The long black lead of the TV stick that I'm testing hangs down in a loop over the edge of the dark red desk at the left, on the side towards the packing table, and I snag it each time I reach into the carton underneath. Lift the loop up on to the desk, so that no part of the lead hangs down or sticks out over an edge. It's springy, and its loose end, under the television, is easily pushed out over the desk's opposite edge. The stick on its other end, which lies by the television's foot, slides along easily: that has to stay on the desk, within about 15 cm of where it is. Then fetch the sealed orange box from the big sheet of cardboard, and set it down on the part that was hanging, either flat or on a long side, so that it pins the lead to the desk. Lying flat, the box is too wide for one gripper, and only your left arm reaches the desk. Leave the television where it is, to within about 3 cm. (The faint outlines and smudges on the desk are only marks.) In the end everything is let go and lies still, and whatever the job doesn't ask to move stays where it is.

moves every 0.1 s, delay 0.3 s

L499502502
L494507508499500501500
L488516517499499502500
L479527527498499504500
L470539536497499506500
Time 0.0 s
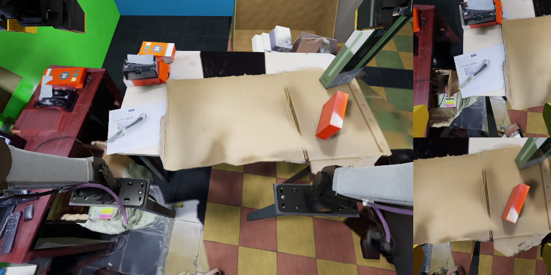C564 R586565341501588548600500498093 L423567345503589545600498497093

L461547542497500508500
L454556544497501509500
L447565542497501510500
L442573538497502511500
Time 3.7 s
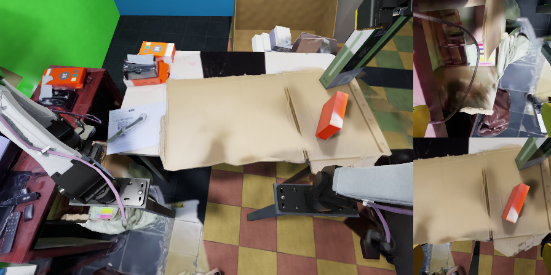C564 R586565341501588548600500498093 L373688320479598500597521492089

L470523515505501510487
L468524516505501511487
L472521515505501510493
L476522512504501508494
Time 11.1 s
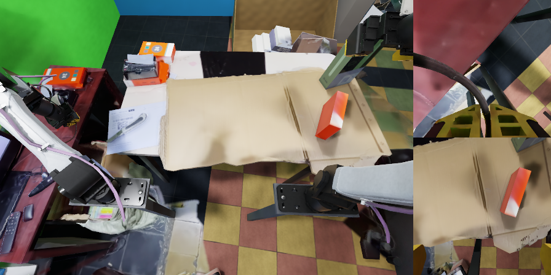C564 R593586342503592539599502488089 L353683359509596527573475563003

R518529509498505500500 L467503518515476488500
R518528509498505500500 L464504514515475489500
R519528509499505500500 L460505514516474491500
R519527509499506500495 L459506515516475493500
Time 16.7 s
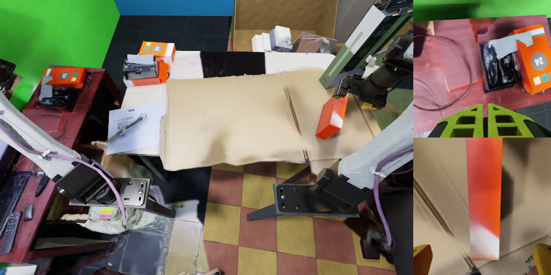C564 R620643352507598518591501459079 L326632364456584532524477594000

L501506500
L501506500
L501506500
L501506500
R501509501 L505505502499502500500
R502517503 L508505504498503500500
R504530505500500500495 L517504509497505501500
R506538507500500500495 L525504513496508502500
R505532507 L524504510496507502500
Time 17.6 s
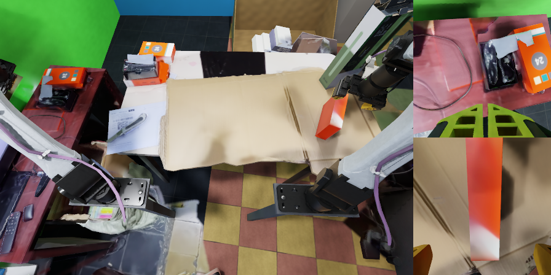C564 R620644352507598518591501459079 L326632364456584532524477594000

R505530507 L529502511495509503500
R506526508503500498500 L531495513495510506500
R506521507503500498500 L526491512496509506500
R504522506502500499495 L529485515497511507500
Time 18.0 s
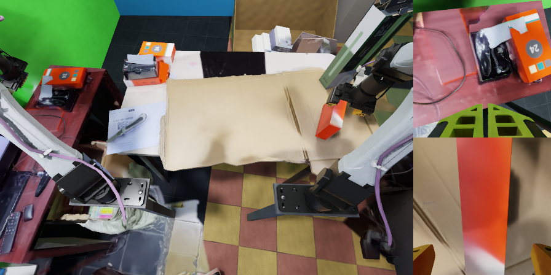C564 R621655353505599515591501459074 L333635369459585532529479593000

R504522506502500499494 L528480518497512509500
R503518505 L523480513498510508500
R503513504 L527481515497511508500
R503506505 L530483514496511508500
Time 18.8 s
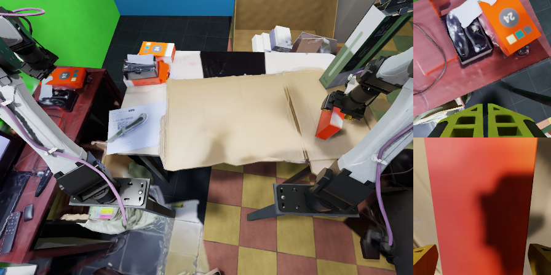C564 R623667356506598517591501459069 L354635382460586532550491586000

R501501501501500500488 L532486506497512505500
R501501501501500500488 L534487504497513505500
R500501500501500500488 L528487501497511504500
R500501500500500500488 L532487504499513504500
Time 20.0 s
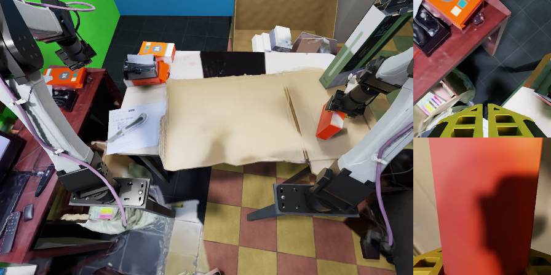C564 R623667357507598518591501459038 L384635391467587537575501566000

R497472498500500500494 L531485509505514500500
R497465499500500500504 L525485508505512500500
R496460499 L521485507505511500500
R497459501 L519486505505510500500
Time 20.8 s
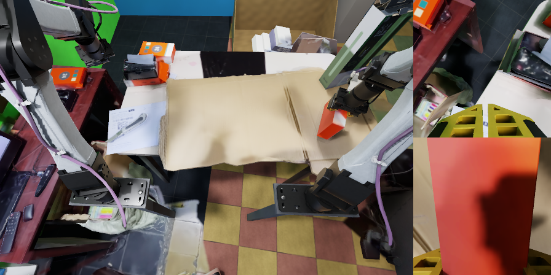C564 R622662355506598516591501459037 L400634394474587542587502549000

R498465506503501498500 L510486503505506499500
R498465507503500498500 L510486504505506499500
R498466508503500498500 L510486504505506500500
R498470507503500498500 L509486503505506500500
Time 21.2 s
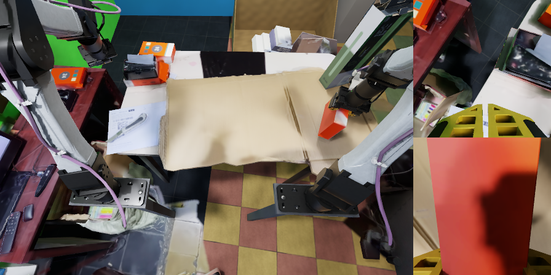C564 R622660354505599515591501458037 L401635394475587543588502548000

R499473507503500498500 L507486503505505500500
R499474506503500498500 L505486502505504500500
R500475506503500498500 L505486503505504500500
R500475506503500498500 L505486503505504500500
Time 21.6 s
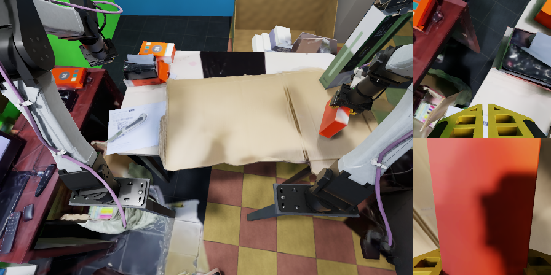C564 R621658355505599515591502458037 L403634395476587543589502546000

R500475507503500498500 L504487503505504500500
R500477507503500498500 L503492503503503499500
R501483506503500498500 L502498502
R501492502 L501502500
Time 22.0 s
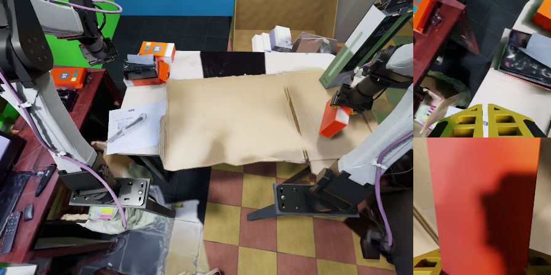C564 R621656355505599515591502458037 L404631395477585547590500544000

L500503500
R500503498 L499503500
R500503498 L499503499
R501502499 L499502499
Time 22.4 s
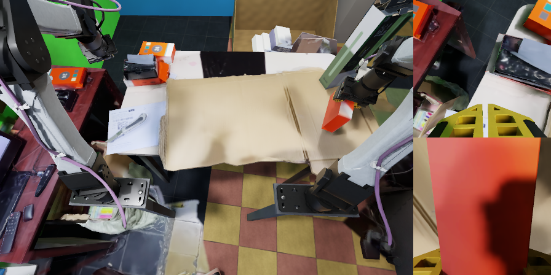C564 R621651357507598519591501458037 L404630396478585549591499542000

R501502499 L499502499
R501502499 L499502499
R500502500 L499502499
R500502500 L499502499
R500502500 L499502500
R500502499 L499502499
R492502500 L501502499500500500505
R484502499 L503502498500500500505
R470502498 L506502496500502500506
R458501498 L509503494500503500506
R457497500 L511502494500503500506
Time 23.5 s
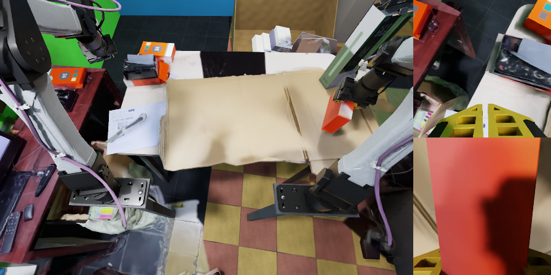C564 R620651356507598517591501458037 L405630396478585549591499542000

R459494503503502498500 L514498495501504500506
R462495503504503498500 L515493497503505501506
R460496501503503498500 L516492496503506501505
R472497500503503499500 L512490498504505501500
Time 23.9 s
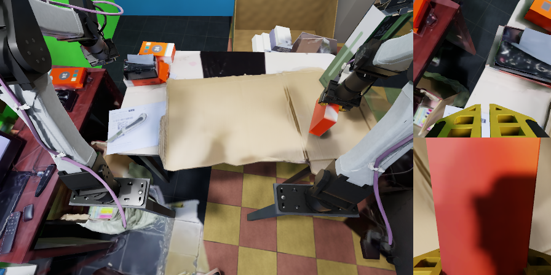C564 R607652354505599514592501460037 L406633393479586547591500541003

R471497500502504499500 L512488499504505500500
R468498500503504499500 L513489498504505500500
R462498499502504499500 L515490497504505500500
R469498499502503499500 L513491498504505501500
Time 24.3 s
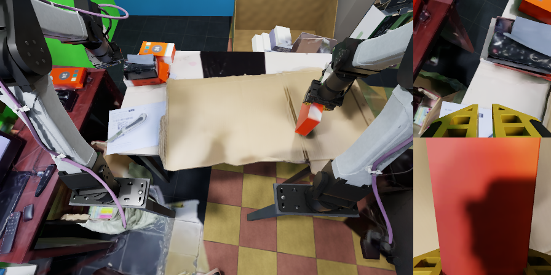C564 R594652354506599515592501461037 L410634392481586547593500538007

R470498499502504499500 L513491498504505500505
R469498497502504499500 L513491498503505500505
R463499496502504499500 L515490496503505500500
R469499497502503499500 L513490498504505500500
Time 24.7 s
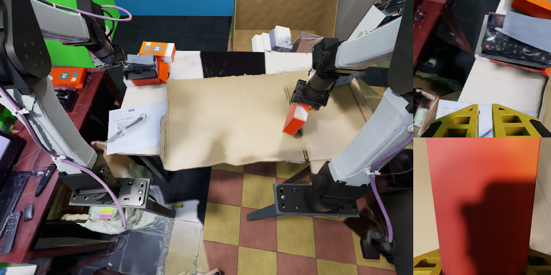C564 R582651354506599516592501461037 L413634390483586548594500534009

R470499497502504499500 L514491497504505500500
R469499497501504499500 L513491497504505500500
R464499496501504499500 L515492496503506501500
R470499496501503499500 L513491498503505501500
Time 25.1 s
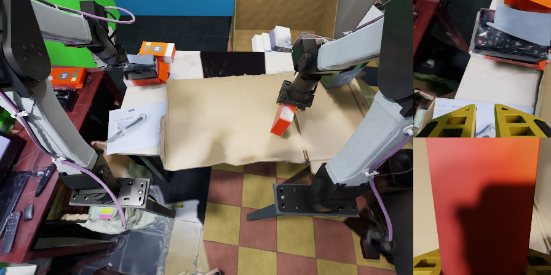C564 R570651354506599516592501461037 L416634389485586548595499531011

R471499497500504499500 L513491498504505500507
R470499498500505498500 L513491497504505500507
R464499499500504498500 L515492495503505500500
R470501499499503498500 L513491497503505500500
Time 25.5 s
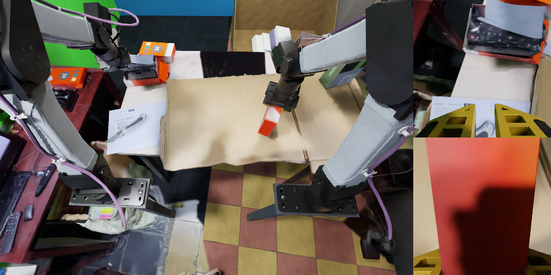C564 R558651353506598517592501461037 L420633388487586549596500527014

R472505496497504498500 L513491498504505500500
R472509493496505497500 L513492496504505500500
R467510492495504496500 L515493495503505500500
R473509492496503497500 L513492497503505500500
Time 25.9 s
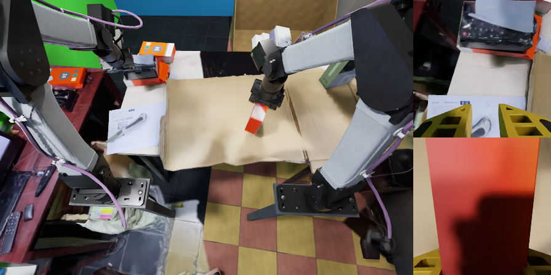C564 R545649354505597522592504461037 L423633386489586549597500523018

R475513493496503497500 L514492497504505500506
R475518493496504496500 L515492495503505500506
R477520494496504496500 L515493494503505500500
R474528494496502496500 L517493494503506500500
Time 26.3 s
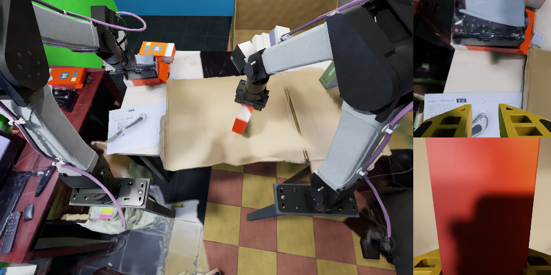C564 R534649353504598521592505460037 L426633384490586550598500520020

R477533495497503496500 L517494492503507500500
R485531498497503496500 L515494493503506499500
R490532498498503496500 L516494492504506499508
R491530501500502497500 L517494491504507499508
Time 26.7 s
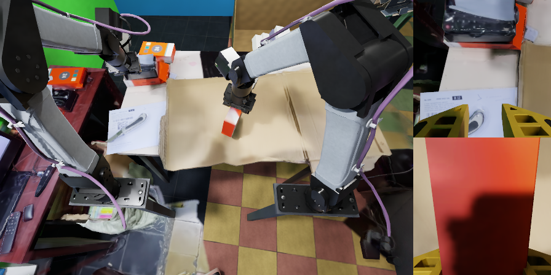C564 R525654352505598519591503459037 L430634382492586550599500516023

R493527504 L519495489504508500508
R496525503 L520495489504508500500
R499518503 L520495489504508499506
R501513503 L519496488504508499505
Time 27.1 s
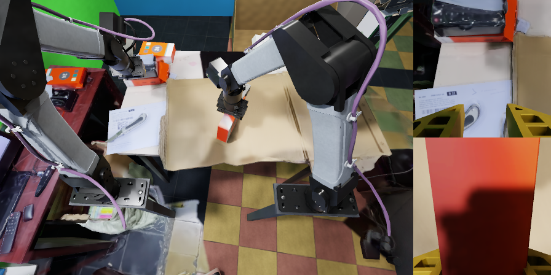C564 R521663351508598516590500457037 L435634378496586550600499510033

R502511502 L519496488504508499507
R502510501 L520496488504508499500
R503510501 L520496489504508499506
R503510500 L520496489504508499500
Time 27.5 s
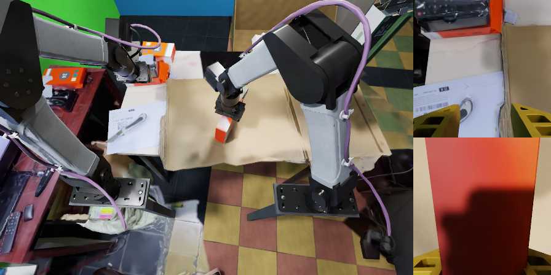C564 R520665351507598517590501457037 L440635374499586551600499503041

R503509500499500498523 L519497488503508499506
R502505499500500498523 L519497487503508499505
R500499500500500499526 L519497487503508499507
R500497498500500500512 L520497487503508499500
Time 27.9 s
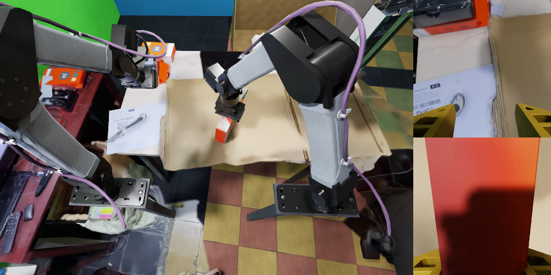C564 R521666352508598517590500457041 L445636370503586551600499496047

R499486494499500500508 L520497487504508499506
R499475492 L519498487504508499500
R500460490 L519498487503508499506
R503447488 L519498488503508499505
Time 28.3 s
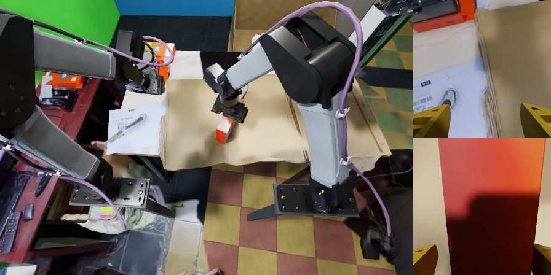C564 R520666352509598518590500457070 L450637366506586550599499489055

R504451490 L515496493503506499500
R518460488498499499500 L518498491503506498500
R532470485496498498500 L523499489503506498500
R535477484495497497500 L522500489503505498500
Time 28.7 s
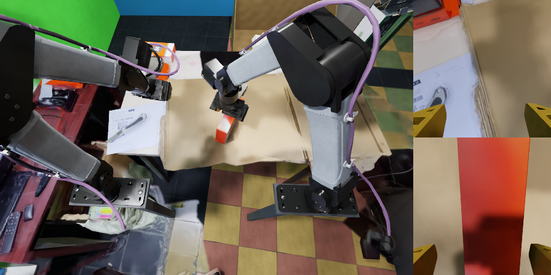C564 R519656352507598521590502457071 L456638361510586550598499481063

R544481483495497497500 L526500488503504498505
R547484484496495498500 L528500489503502498505
R550486482495494498500 L531502488503502498500
R550484485496493499500 L532504487503501499500
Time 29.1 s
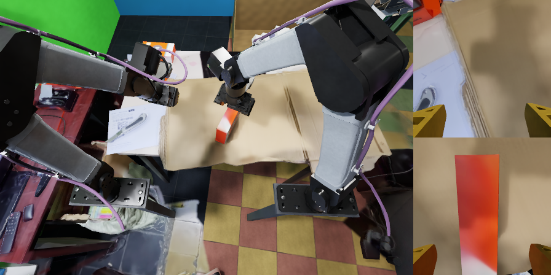C564 R524650352507597521590503457071 L462639358514586549596499474064

R547484488497492501500 L530508487502500500500
R545485486497492501500 L529512486
R543486485497492502500 L529514486501498501500
R541487485497491503500 L531511489502498501500
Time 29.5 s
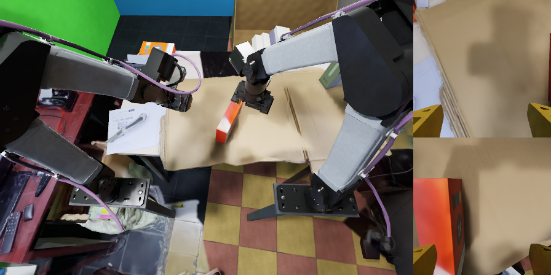C564 R541646350510597520591499458071 L476639353521585549594497465067

R539488485497491503500 L532508492503498500500
R539488485497490503500 L535505495504498499506
R538488485497490504500 L538503497504498498506
R537489483497490504500 L538502497504499498500
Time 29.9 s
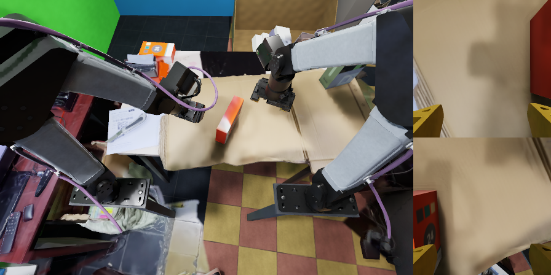C564 R554642350511597520591498459071 L485644346522586546592498460067

R535489482496490504500 L537504496504498498500
R530491481496489504500 L533505497504498499500
R524493481496490504500 L528505499504497499500
R517494482496491504500 L522503501504497499500
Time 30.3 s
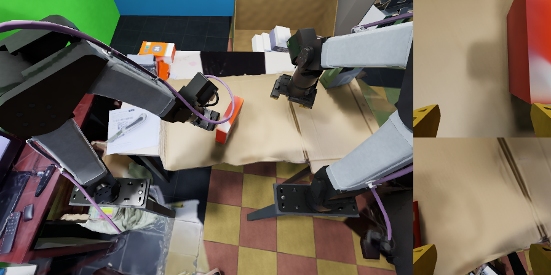C564 R569639350511597522592498462071 L497647342524586545590498456073

R510495483496491505500 L518503503504496499500
R505495484497492505500 L516503504504496499500
R502495486498494505500 L515504504503496499500
R500494488499495505500 L513503504503496499500
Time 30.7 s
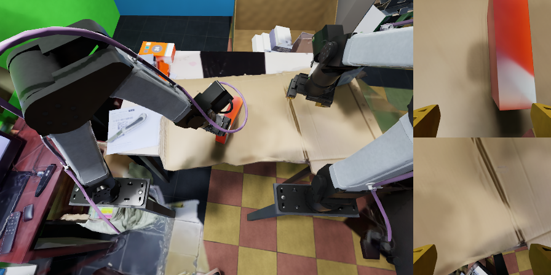C564 R580637349511597521594497465071 L505649339525586544589498454073

R499494489499495505500 L512502504503496499500
R499495489499496505500 L510502505503496499500
R497495489499496505500 L510503505503496499500
R495494490499497505500 L510504505504496499500
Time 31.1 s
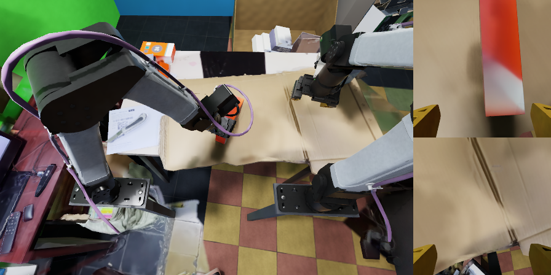C564 R583637348510598519595496469071 L509651338525586544589498454073

R494494490499497505500 L508503505504497499500
R494494491500498505500 L507501505504497499500
R494494492500498505500 L505499507503496499500
R495495492500498504500 L504499507503496500500
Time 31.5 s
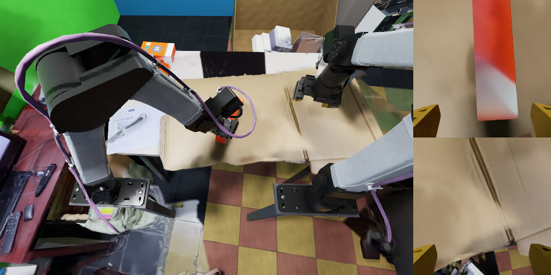C564 R584637348510598519595496470071 L511652338525586545589498454073

R496500492499498503500 L504499506503497500500
R497503493498499502500 L502500505503497500500
R498505495 L500501504502497500500
R500503498 L501500503
